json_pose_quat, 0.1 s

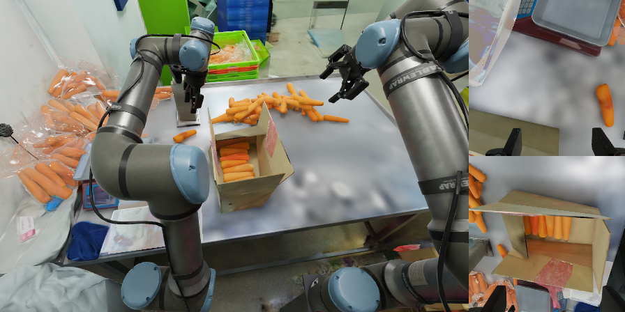R 465 -230 560, 17 46 -87, -96 -14 -26, 88. L 614 232 382, -5 31 -95, 87 48 10, 68. Camera -112 24 935, 64 3 -77, 3 -100 -1
{"right": {"position": [0.465, -0.230, 0.560], "rotation": [0.238, -0.751, 0.610, 0.082], "gripper": 0.088}, "left": {"position": [0.614, 0.232, 0.382], "rotation": [0.101, -0.498, -0.853, -0.120], "gripper": 0.068}}

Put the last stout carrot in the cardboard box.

{"right": {"gripper": 0.087}, "left": {"position": [0.709, 0.259, 0.297], "rotation": [0.123, -0.472, -0.864, -0.122]}}
